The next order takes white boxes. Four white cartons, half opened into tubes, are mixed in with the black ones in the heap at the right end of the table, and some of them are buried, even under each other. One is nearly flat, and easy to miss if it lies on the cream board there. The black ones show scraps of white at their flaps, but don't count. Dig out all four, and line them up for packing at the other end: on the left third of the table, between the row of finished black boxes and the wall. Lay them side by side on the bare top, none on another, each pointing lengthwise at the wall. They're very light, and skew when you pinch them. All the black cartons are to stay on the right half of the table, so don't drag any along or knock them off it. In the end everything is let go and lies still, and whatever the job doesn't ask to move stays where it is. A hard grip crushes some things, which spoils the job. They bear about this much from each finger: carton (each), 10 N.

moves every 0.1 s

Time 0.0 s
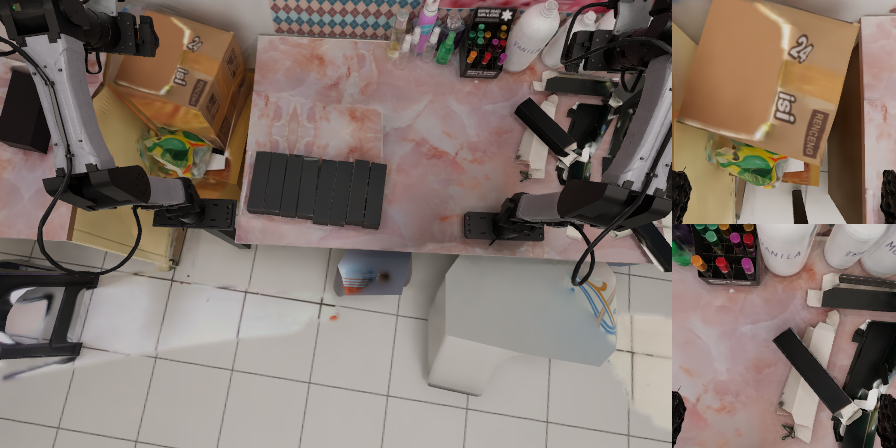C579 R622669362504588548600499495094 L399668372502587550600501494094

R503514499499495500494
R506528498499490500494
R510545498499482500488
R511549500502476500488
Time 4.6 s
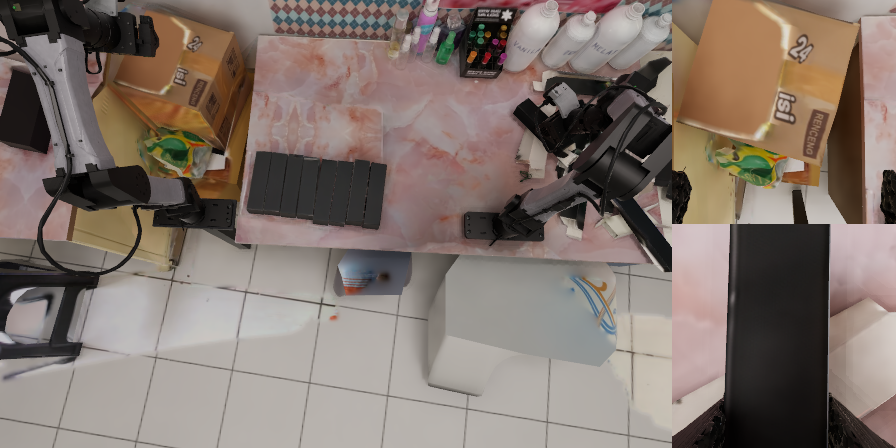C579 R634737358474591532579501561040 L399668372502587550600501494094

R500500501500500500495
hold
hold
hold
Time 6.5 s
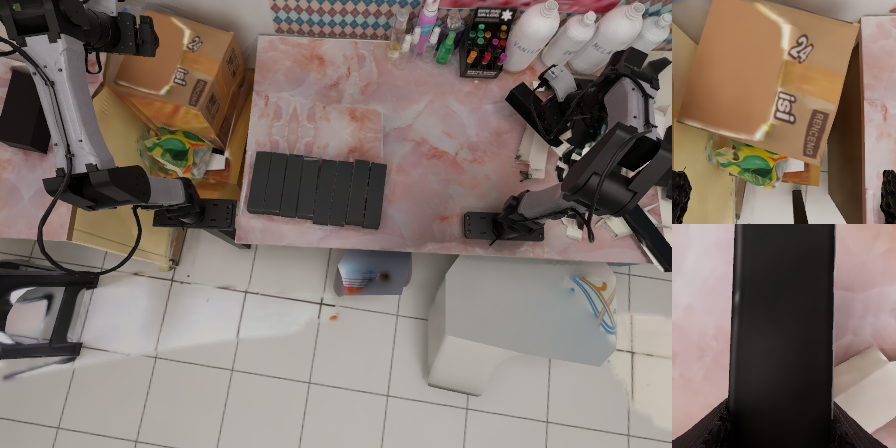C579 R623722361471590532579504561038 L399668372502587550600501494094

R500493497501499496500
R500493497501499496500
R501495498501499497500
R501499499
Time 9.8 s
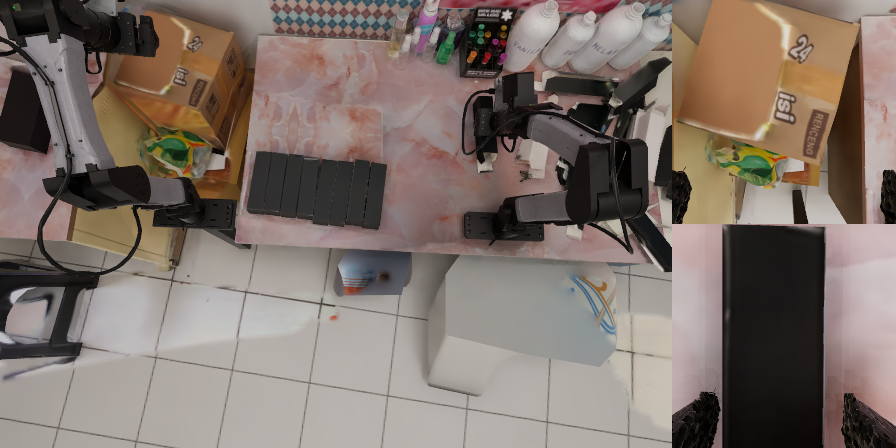C579 R600742363501592540600500498061 L399668372502587550600501494094

hold
hold
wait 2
R500491499
R500480499
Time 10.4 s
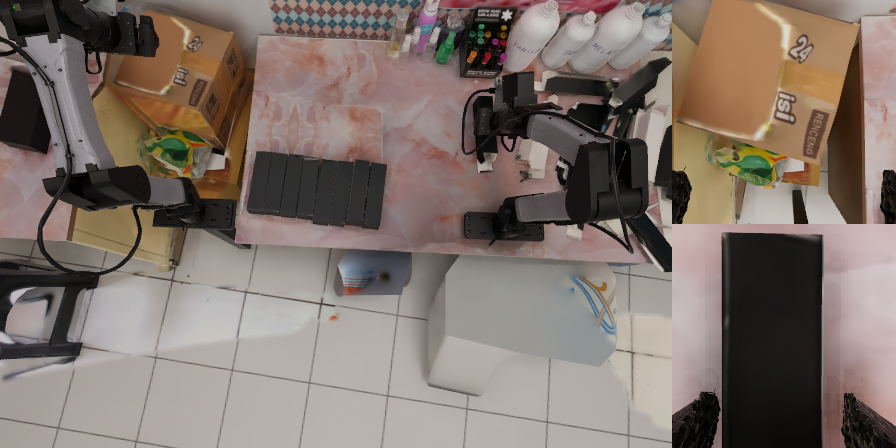C579 R600742363501592540600500498061 L399668372502587550600501494094

R500464499
R500446502
R514435499502501500500
R529435490501502501500
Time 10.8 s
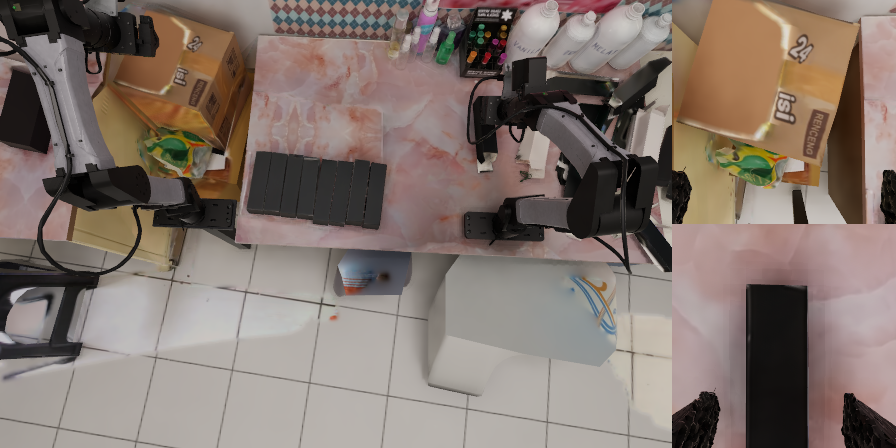C579 R602727365501590543600500496061 L399668372502587550600501494094

R552455478499503501500
R562473471499502503500
R564487468499499504517
R560490472501496505517
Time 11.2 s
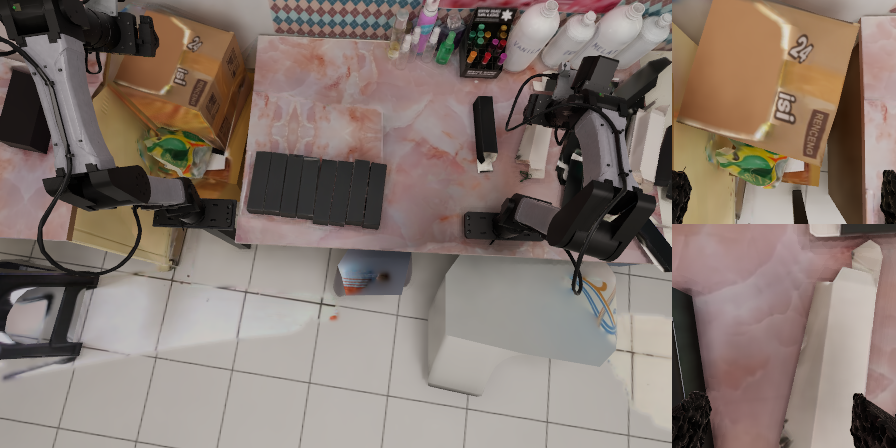C579 R627720357509590543598500480073 L399668372502587550600501494094

R556489477504493506508
R555486482507491506500
R557484487508491505500
R558482489509491504500
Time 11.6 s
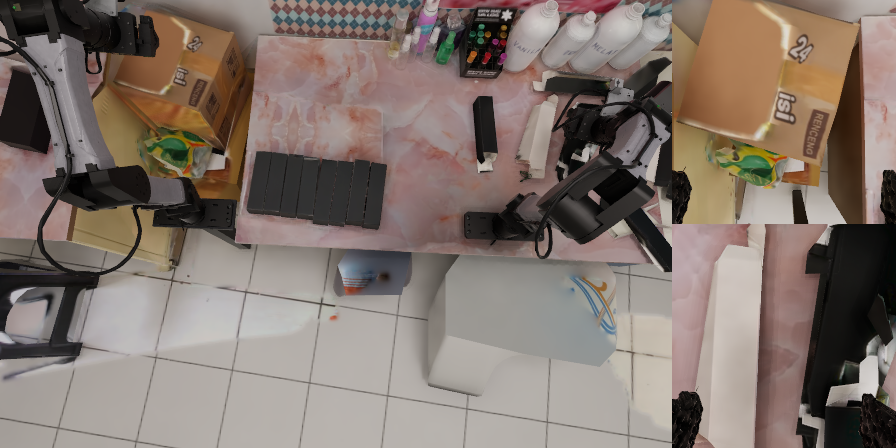C579 R648719349508590543596504474078 L399668372502587550600501494094

R558482490510492504500
R559482490511493504500
R560485490512495504500
R560487490513497504500
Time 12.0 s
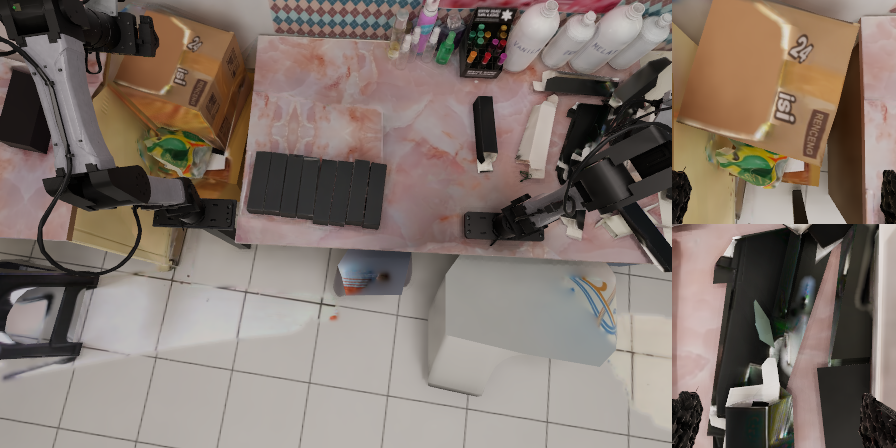C579 R676717341508588548595508470078 L399668372502587550600501494094

R553493492512497504500
R547497493510496504500
R532502498509495504500
R522504500509496503500
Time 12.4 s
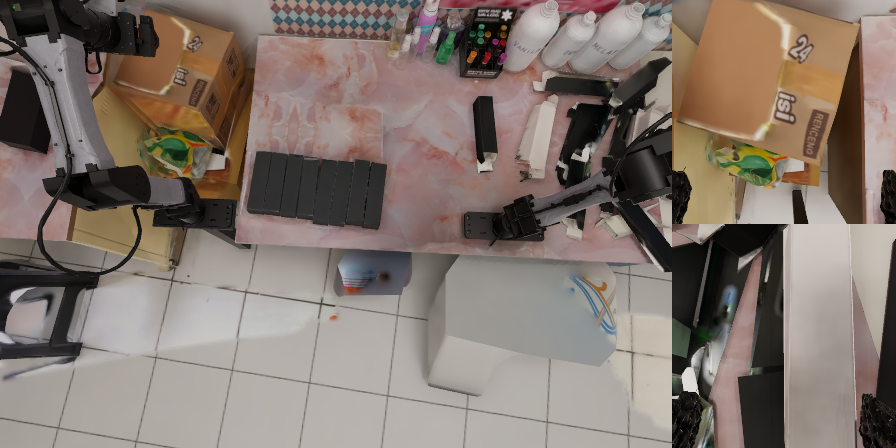C579 R693721337507586551594511469078 L399668372502587550600501494094

R510504502508496503500
R508501504508497502500
R506496505508497501500
R505492506508497500500
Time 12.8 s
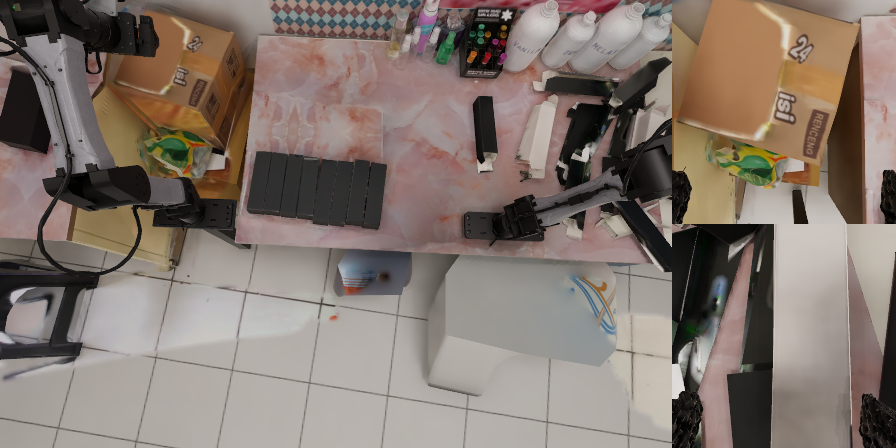C579 R694725335504585552594514469078 L399668372502587550600501494094

R504489507507497499500
R503489507507498500500
R503489507507498500500
R503489507507498500500
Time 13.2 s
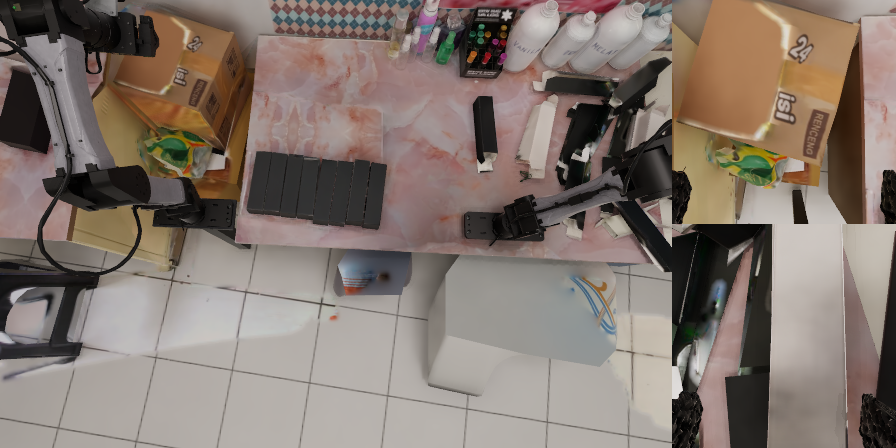C579 R695724336505584554594514470078 L399668372502587550600501494094

R502491506506498500500
R499495503504498501500
R497498502502499502500
R497499501
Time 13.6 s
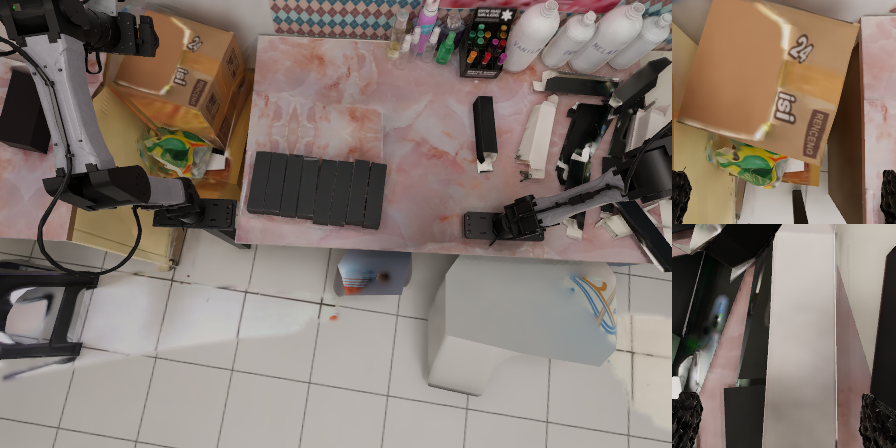C579 R697722337505582558595514472078 L399668372502587550600501494094

R497500500
R497501499
R498501499
hold
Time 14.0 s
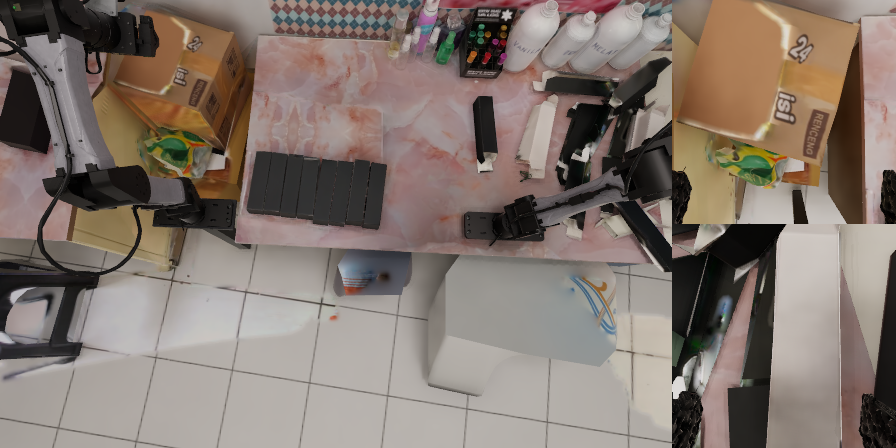C579 R696722337504581558595515472078 L399668372502587550600501494094

hold
hold
hold
R503507499
R506513499500501500500
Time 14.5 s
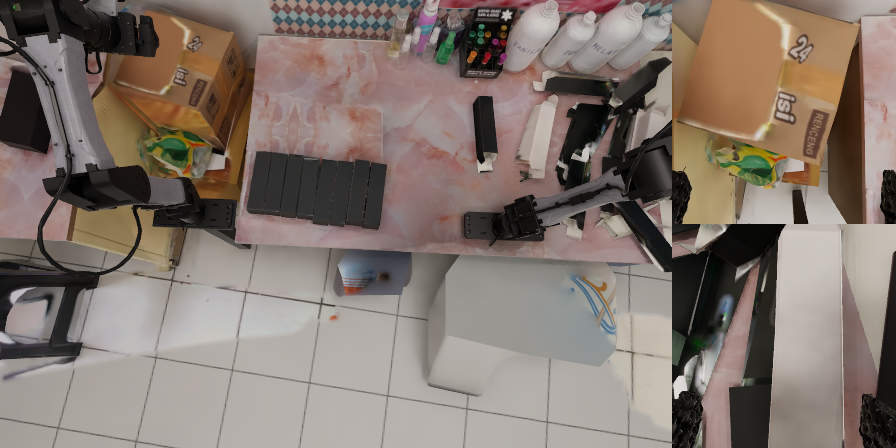C579 R696723337503582558595516472078 L399668372502587550600501494094

R506520499
R506523499
R504524499
R501527499
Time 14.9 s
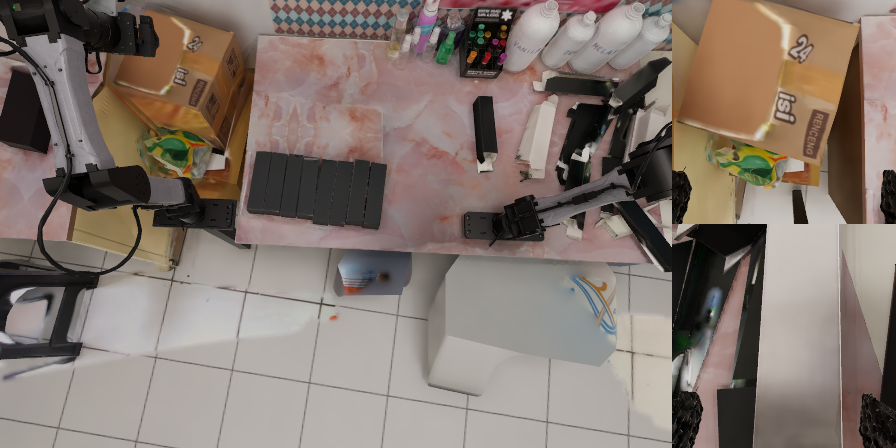C579 R697728337503582557594517472078 L399668372502587550600501494094

R501527499
R502526500
R502518500
R501512500
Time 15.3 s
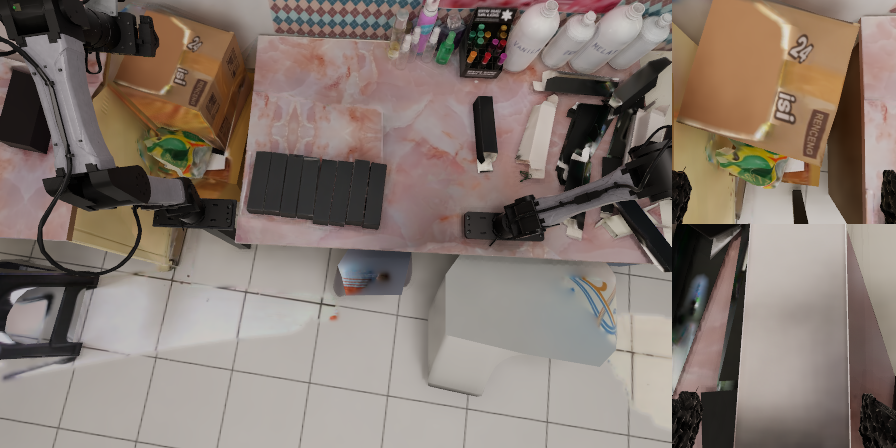C579 R697734337502582557594517472078 L399668372502587550600501494094

R501507500500501498494
R499506499500501498494
R498506499500501499488
R498506499500501499488
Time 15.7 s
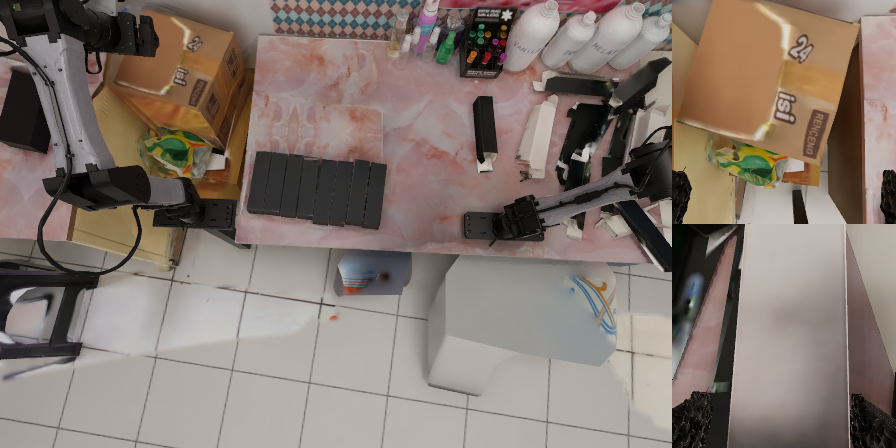C579 R697735337503582557595516472065 L399668372502587550600501494094

R499503499500501499488
R501500500500501499488
R501498500500501499488
R501498500500501499490
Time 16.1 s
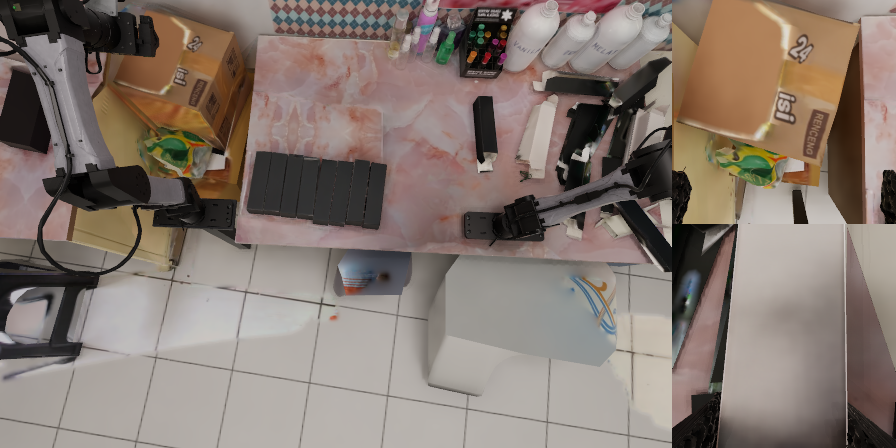C579 R697736337504582558595515471047 L399668372502587550600501494094

R500498500500500500494
R499498500
R499497500
R500497500
R500497500
R500497500
R501497500
R501490500
R501483500
R501472500
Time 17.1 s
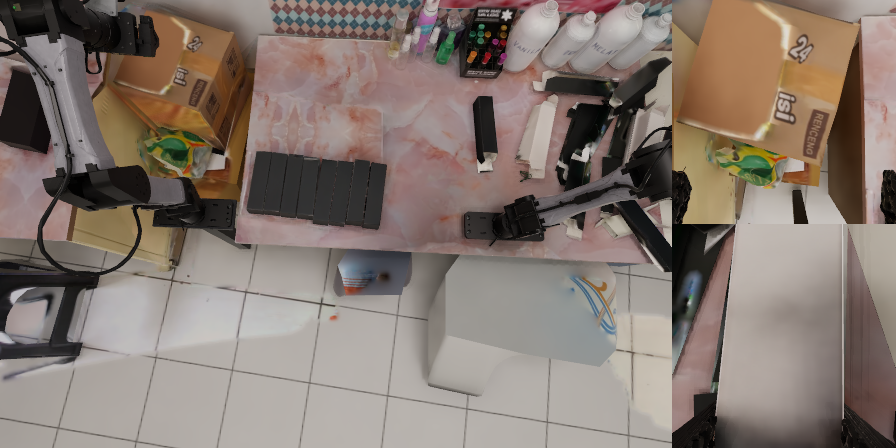C579 R697735337503582557594516471045 L399668372502587550600501494094

R502461500
R498448501
R493441501
R479450502
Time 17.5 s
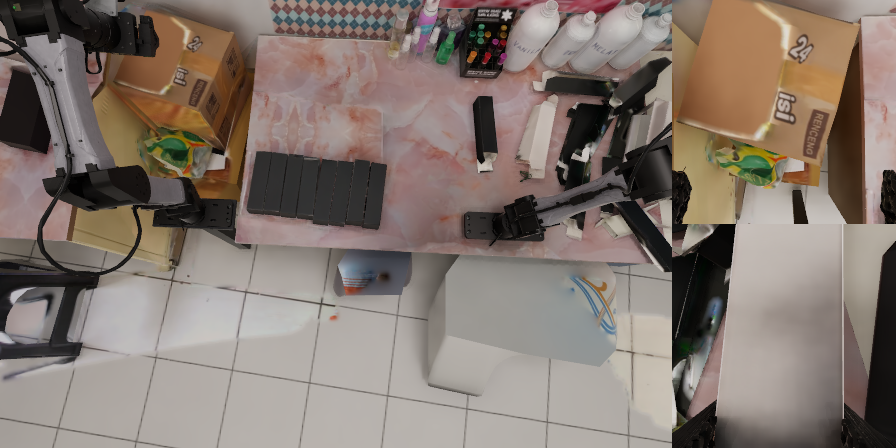C579 R698721337506581558595513471045 L399668372502587550600501494094

R468462503
R464479503499500503500
R464493505498500504500
R474503505498500505500
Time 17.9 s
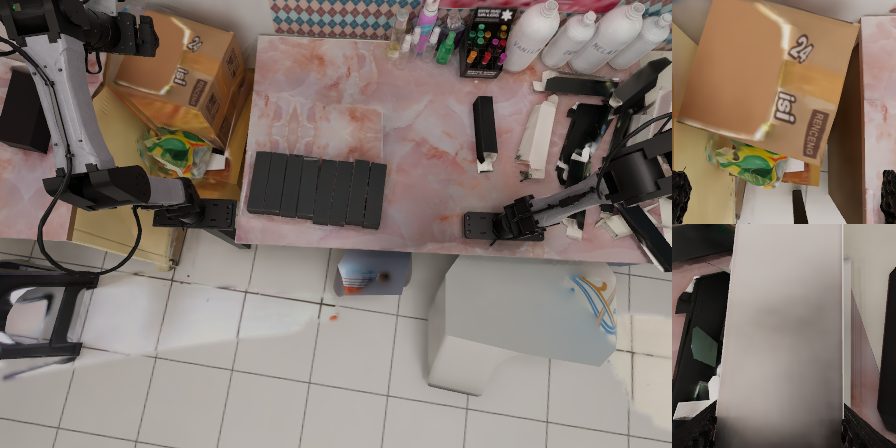C579 R691711338508580559595512471045 L399668372502587550600501494094

R485506503498500504500
R493505501
R494504501
R494504501
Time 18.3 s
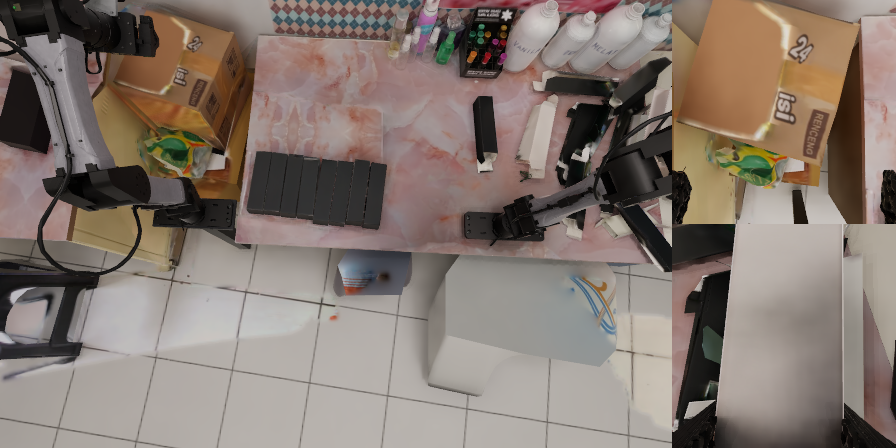C579 R688712338506581559595514471045 L399668372502587550600501494094

R494505501
R495504501
R497501500
hold
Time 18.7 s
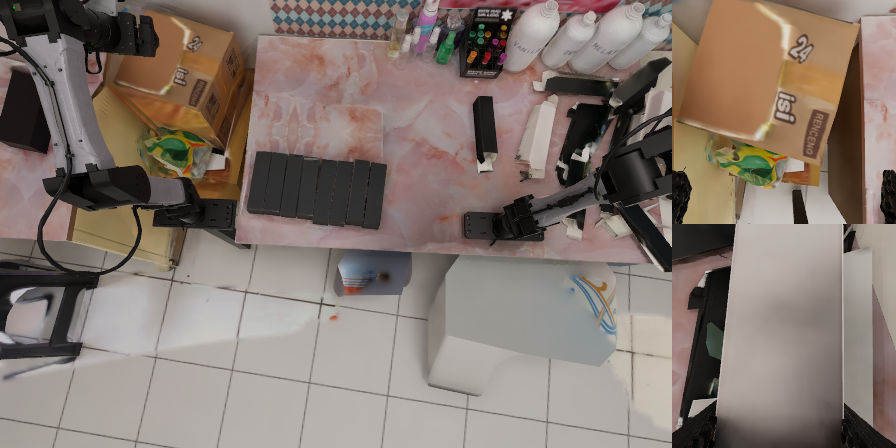C579 R687713339505581558594515471045 L399668372502587550600501494094

hold
hold
hold
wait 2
R485501505
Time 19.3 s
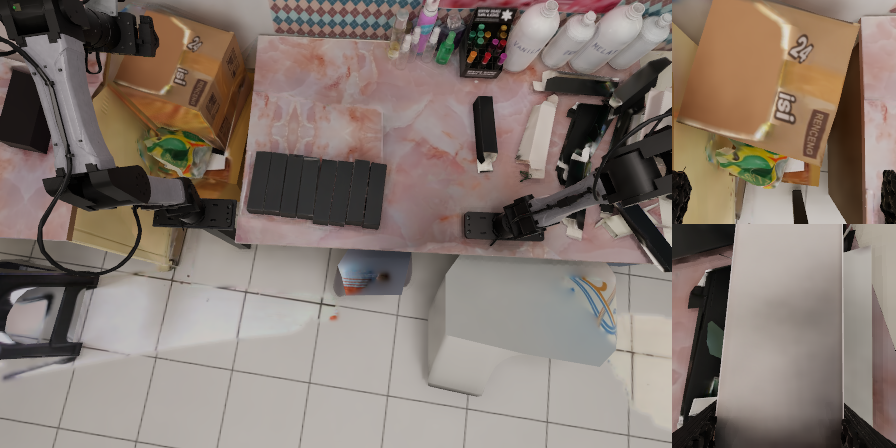C579 R686713338505582557594515471045 L399668372502587550600501494094

R469503511500499501500
R449504518501498502500
R441502524502498501500
R437503525503499501500
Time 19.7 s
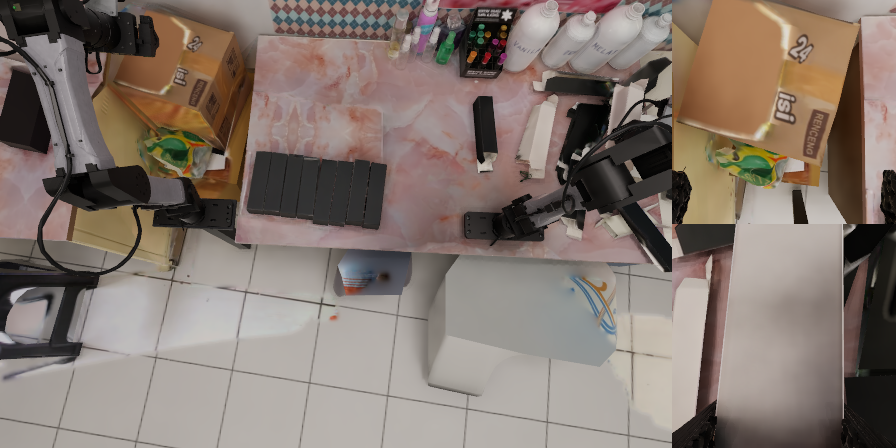C579 R666715344497582557595520476045 L399668372502587550600501494094

R437503525
R438503523503502501500
R438503523503503501500
R439502521503504502500
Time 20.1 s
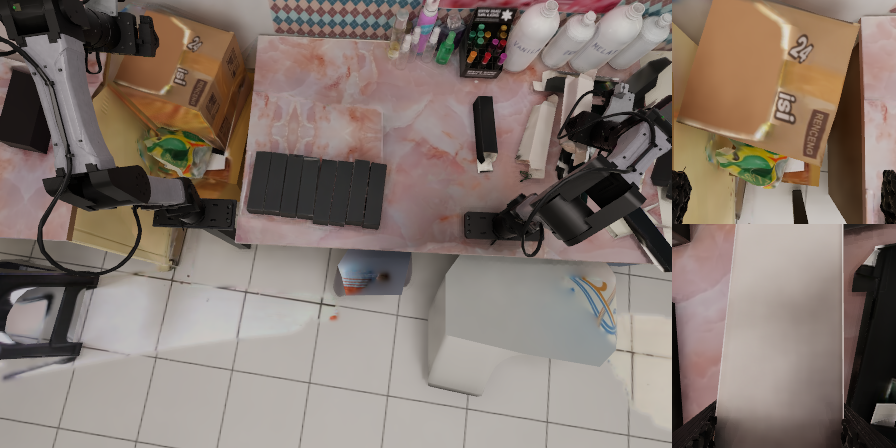C579 R639716350492582557596522482045 L399668372502587550600501494094

R438502521503505502500
R439500519503506503500
R440499519503507503500
R442498518503509503500
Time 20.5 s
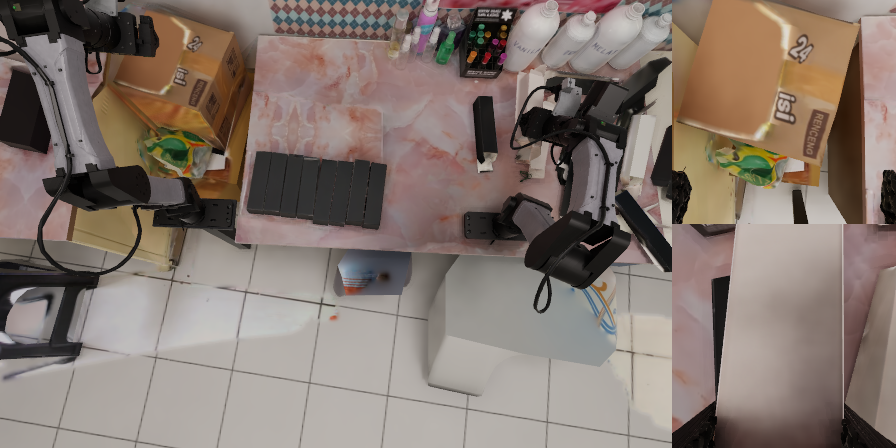C579 R612718353485582556596526489045 L399668372502587550600501494094

R444498518503510503500
R444497518504511503500
R444495519505513504500
R441494521506513504500
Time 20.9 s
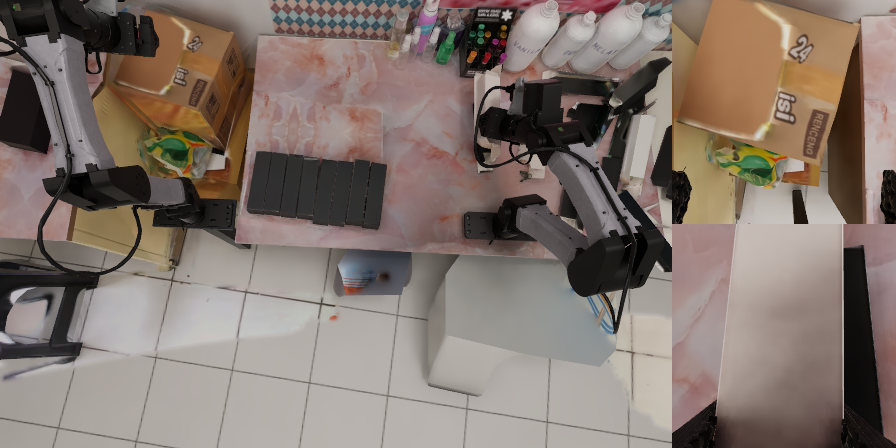C579 R588718353479582553596529493045 L399668372502587550600501494094

R438494524506513504500
R434491528507513505500
R429484533510513506500
R424477536513512509500
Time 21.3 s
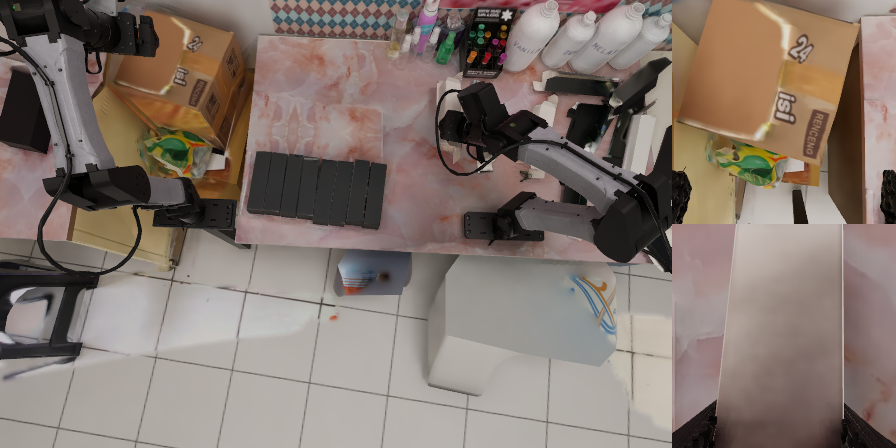C579 R566722354480585549596527491045 L399668372502587550600501494094

R420475537513510510500
R418479536511509510500
R417482535510508510500
R415484533509507509500
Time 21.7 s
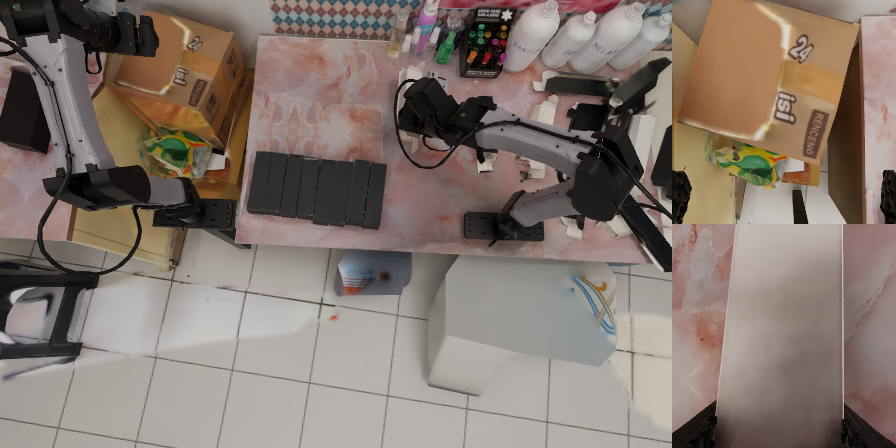C579 R540720359477582553594532491045 L399668372502587550600501494094

R415485531509506509500
R414486531508505509500
R415488530507504508500
R416491530507503507500
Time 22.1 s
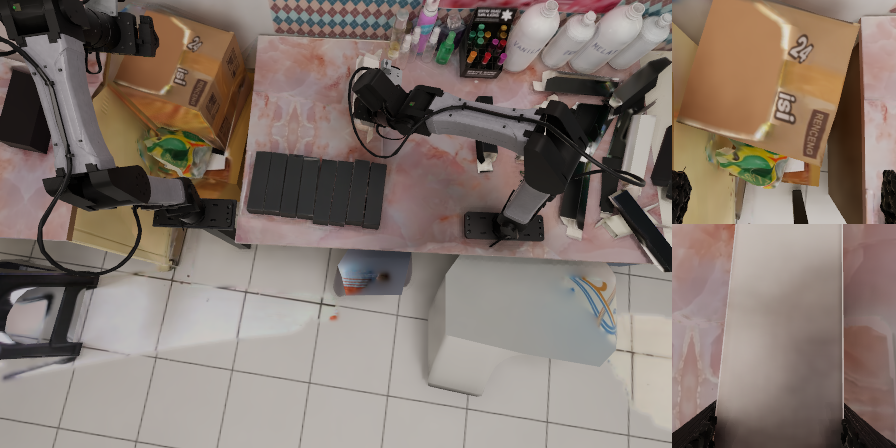C579 R516717365471578555592539492045 L399668372502587550600501494094

R418495527505503506500
R422501524504502504500
R424505522503502503500
R431523520503502500500
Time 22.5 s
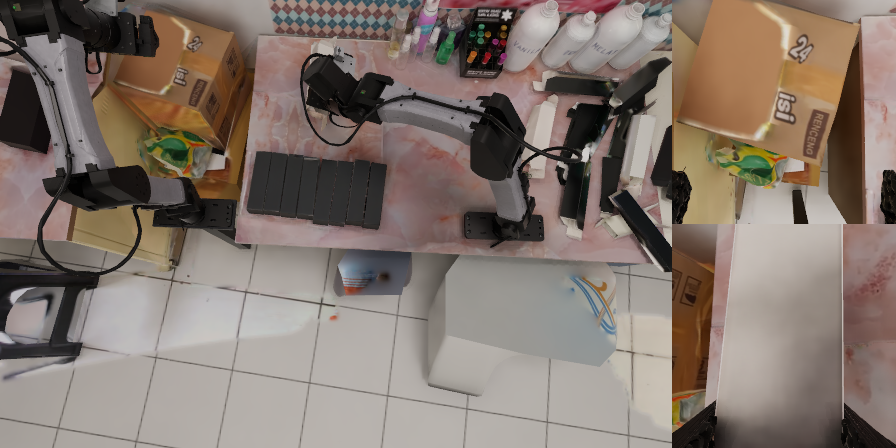C579 R485713372463573557588548496045 L399668372502587550600501494094

R437541517502502498500
R456559512502503495500
R472568509501504494500
R486560508502504494500
